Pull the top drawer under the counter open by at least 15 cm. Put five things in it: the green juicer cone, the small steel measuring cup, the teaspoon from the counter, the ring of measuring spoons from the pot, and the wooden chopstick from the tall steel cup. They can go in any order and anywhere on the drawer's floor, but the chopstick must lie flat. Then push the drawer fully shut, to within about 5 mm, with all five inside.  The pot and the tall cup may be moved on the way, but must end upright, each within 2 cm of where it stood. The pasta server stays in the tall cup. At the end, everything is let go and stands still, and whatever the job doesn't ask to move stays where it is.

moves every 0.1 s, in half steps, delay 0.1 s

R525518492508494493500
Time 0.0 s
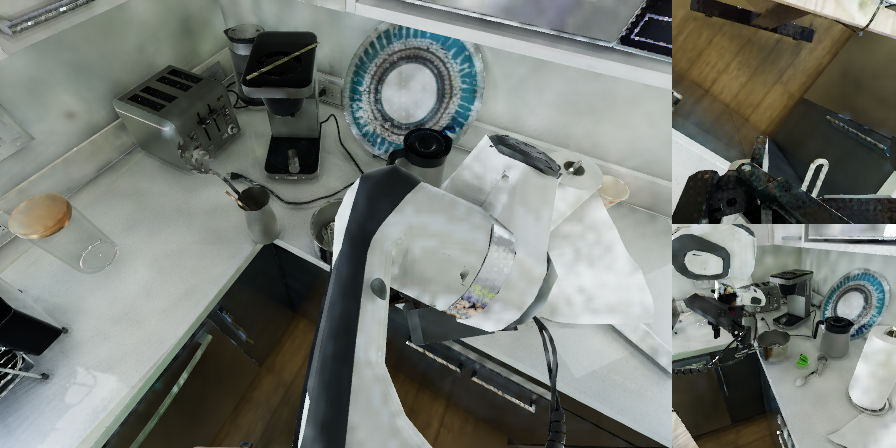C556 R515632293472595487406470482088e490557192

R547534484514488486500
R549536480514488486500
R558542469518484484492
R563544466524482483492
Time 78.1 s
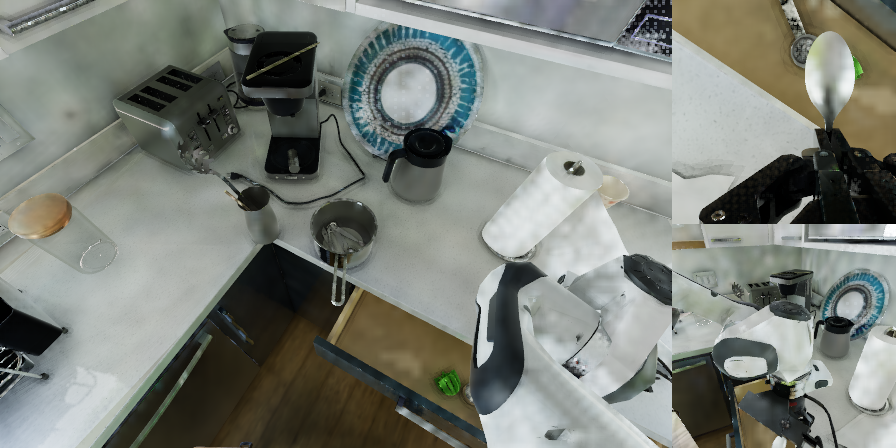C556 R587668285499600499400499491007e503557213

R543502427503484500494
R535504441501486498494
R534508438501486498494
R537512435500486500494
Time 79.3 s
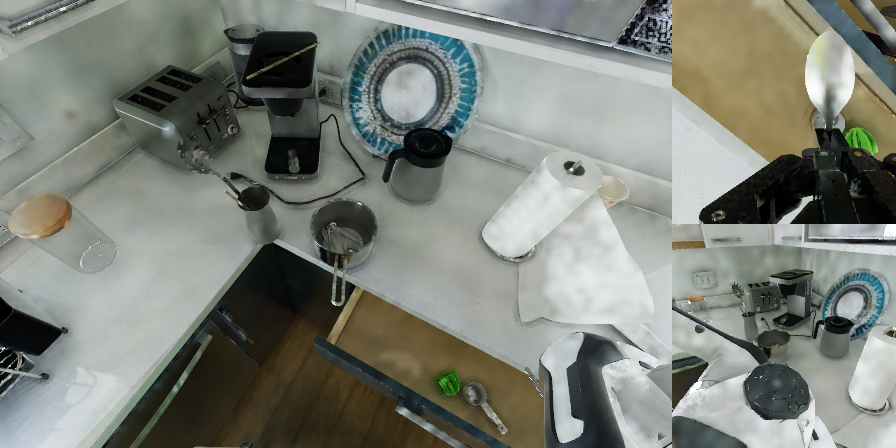C556 R601677259497600499403497476007e509559207

R510598513504500495494
R512602517507502495494
R515596520507502495494
R515598520507502495494
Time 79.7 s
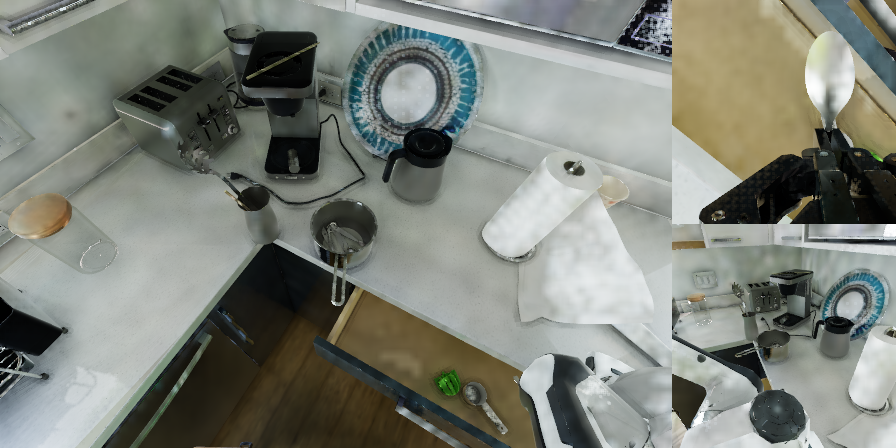C556 R601690257498600497403497475007e517562203

R517600521507502495494
R518592519505502494494
R518594519505502494494
R519594518503504493494
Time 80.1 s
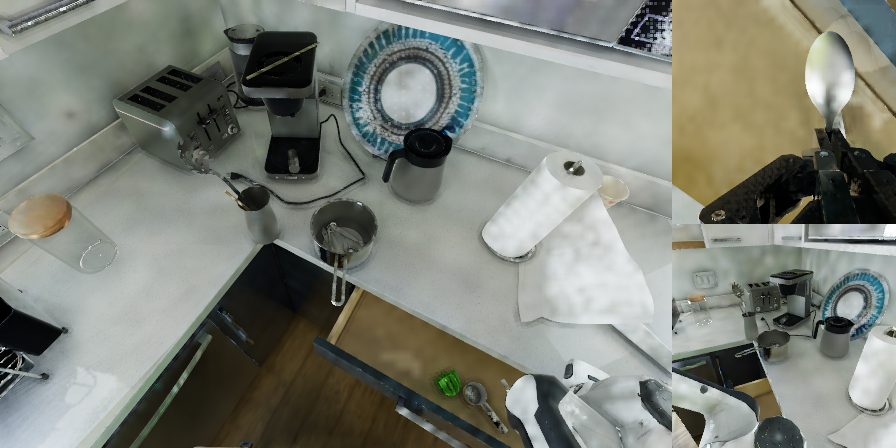C556 R600705257497600498403497474007e528569199

R522588518503504493494
R525578517503504493494e561552498
R529562518503502493494
R533550516503502493494
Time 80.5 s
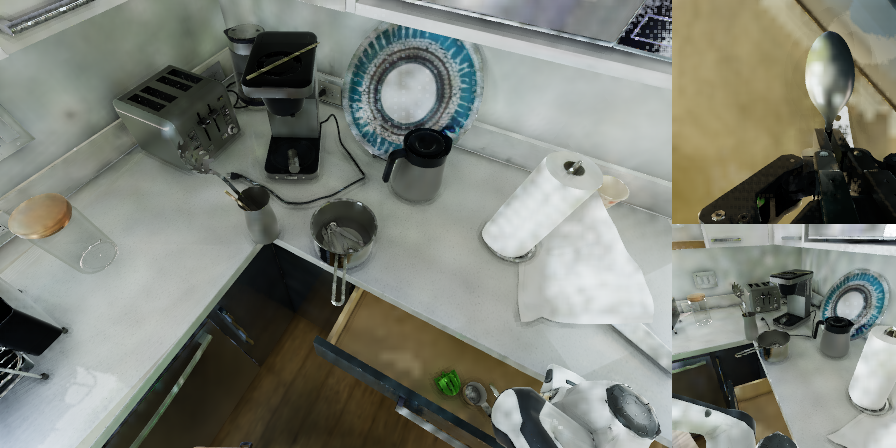C556 R598718257496600498403496475007e536575198

R534540515505502491494
R533532513503502490494
R531524512503502490494
R531520512500502490494
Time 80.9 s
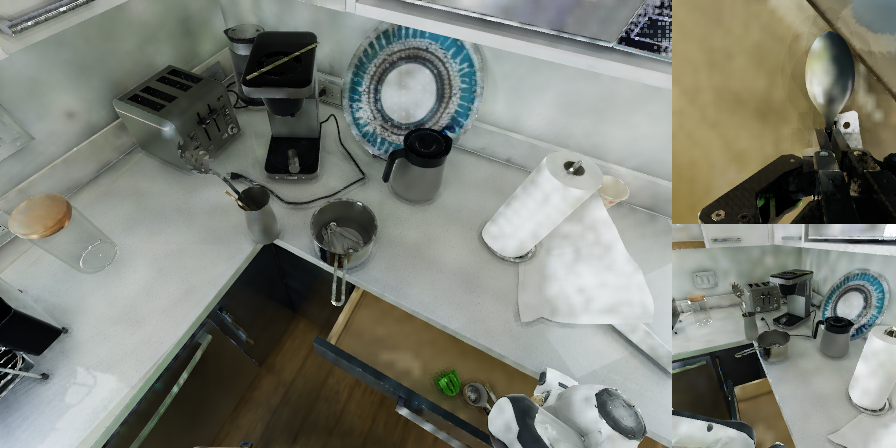C556 R599724258495600499403495475007e541580196

R531518512500502490494
R531518512502502488494
R530518511503502490494
R530512511503502490494
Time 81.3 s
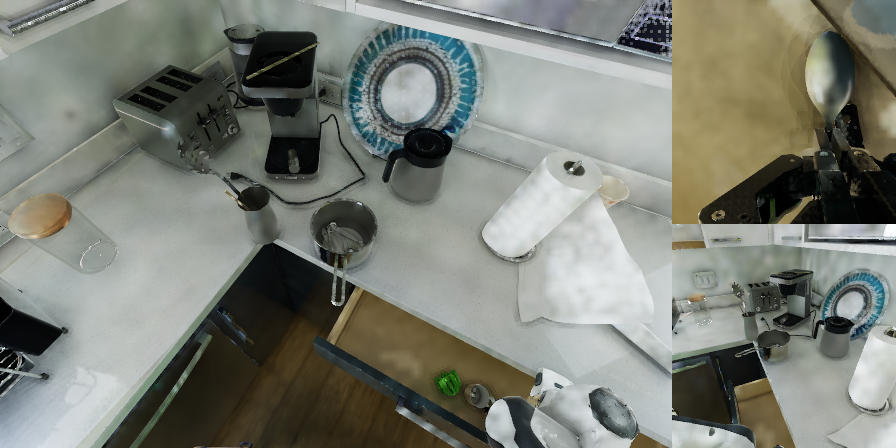C556 R599727258496600499403495475007e543581197

R530506511502502491494
R532502511502502491494
R532498511502502488494
R531498509500502490494
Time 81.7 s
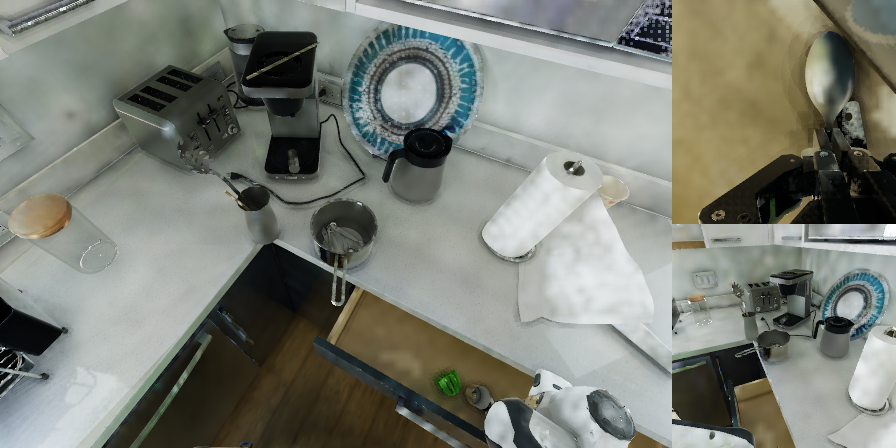C556 R599729258495600499403495475007e544582197

R530498511500502490494
R524498509502500491494
R518496507501500493494
R509498502
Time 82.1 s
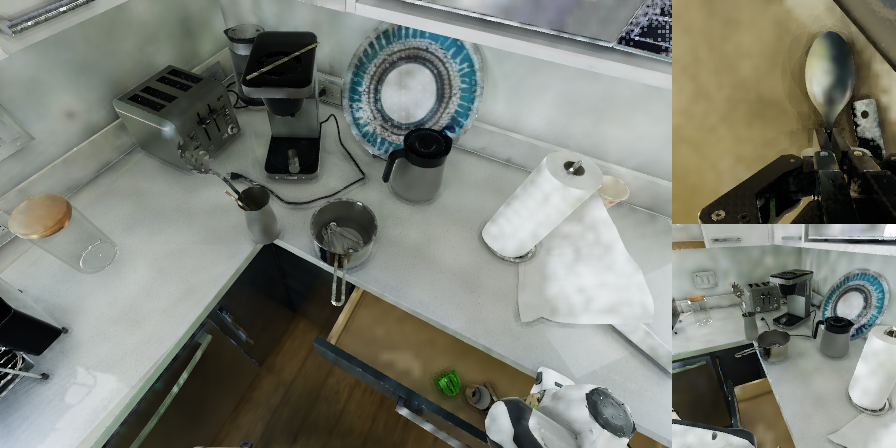C556 R602729259499600500403499475007e544583198

R504498498
R500496497
R500496497
R498496496
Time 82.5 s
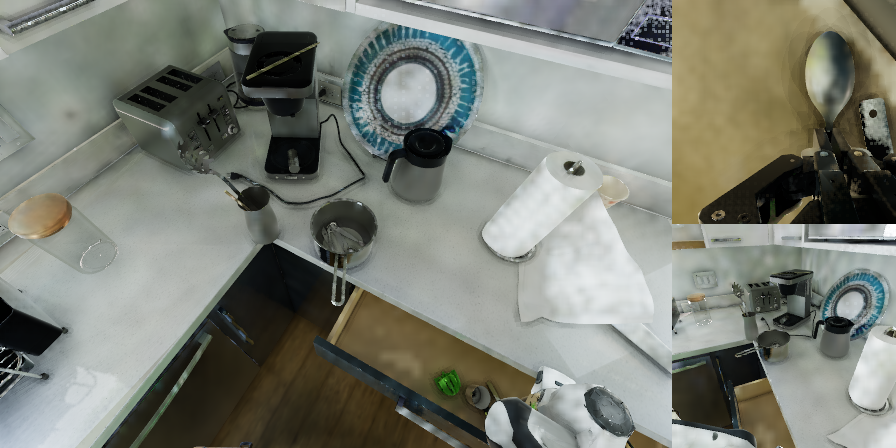C556 R603729259500600500403500476007e545583199

R498496496
R498496496
R498496496
R498496496
R498496496
R497498497
R497498497
R494500498
R494500498
R494500498
hold
